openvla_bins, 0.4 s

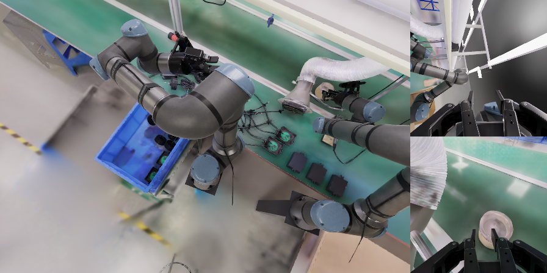R 658 -241 1101, -11 -47 88, 99 -15 4, 32. L 39 -235 663, 88 17 -44, -37 -32 -87, 44. Camera 1239, 0 -30 -96

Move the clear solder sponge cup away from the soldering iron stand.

done
